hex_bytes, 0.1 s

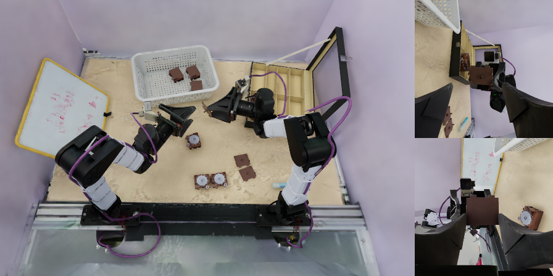R 52 803 535, -95 9 31, 15 97 17, 56. L -28 802 513, 53 0 85, 10 -99 -7, 87. Camera 975, 4 89 46, 100 -4 0

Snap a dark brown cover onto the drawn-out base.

7E58277F579277B691D667F77B67D97F577793B07B
